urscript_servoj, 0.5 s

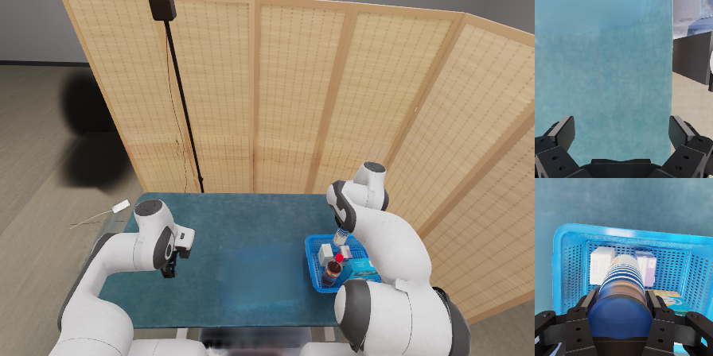R joints -9 -6 -3 -125 0 118 -68, 496 -356 294, -2 1 -100, 18 -98 -1, 43. L joints 3 -47 5 -159 4 111 50, 297 292 298, 0 0 -100, -100 0 0, 85. Camera -85 -13 1155, 69 0 -72, 3 -100 3
servoj([-0.1582, -0.1084, -0.0528, -2.1866, 0.0023, 2.0624, -1.1790]) # right
rq_move(125) # right
servoj([0.0538, -0.8219, 0.0829, -2.7676, 0.0626, 1.9435, 0.8750]) # left
rq_move(0) # left

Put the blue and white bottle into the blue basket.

servoj([-0.2183, -0.0783, -0.1291, -2.1662, -0.0120, 2.0902, -1.3095]) # right
rq_move(245) # right
